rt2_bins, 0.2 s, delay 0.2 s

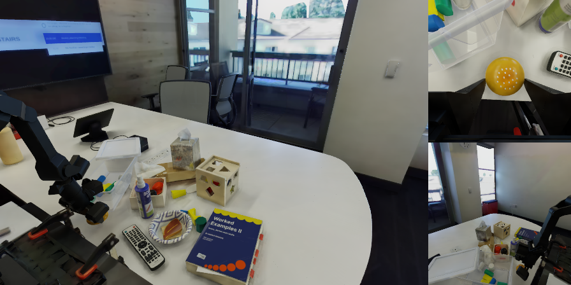R 309 142 60, 28 0 -96, 2 -100 0, 67. Camera -10 -533 640, 79 44 -43, 48 -87 -1

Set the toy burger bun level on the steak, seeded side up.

0 138 113 135 128 126 109 76
